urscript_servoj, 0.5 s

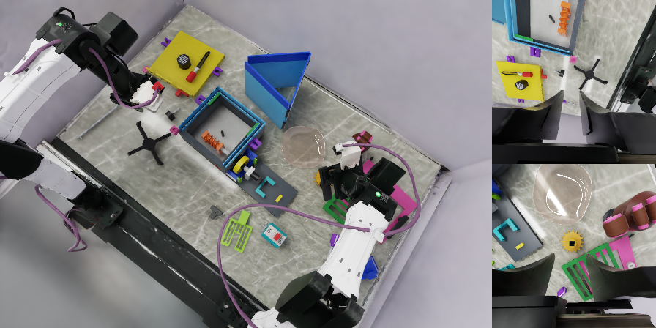R joints -3 120 98 -46 -30 -51, 474 -270 99, 35 49 -80, 82 -58 0, 69. L joints 0 97 101 -88 25 81, 315 267 223, 7 -43 -90, -99 -14 -1, 35. Camera 201 -149 883, 20 15 -97, 58 -81 0
servoj([-0.0534, 2.1010, 1.7140, -0.8092, -0.5258, -0.8973]) # right
rq_move(49) # right
servoj([0.0011, 1.6994, 1.7552, -1.5349, 0.4354, 1.4071]) # left
rq_move(152) # left

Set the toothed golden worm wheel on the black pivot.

servoj([-0.0382, 2.1398, 1.6548, -0.6745, -0.5073, -0.8176]) # right
rq_move(114) # right
rq_move(153) # left
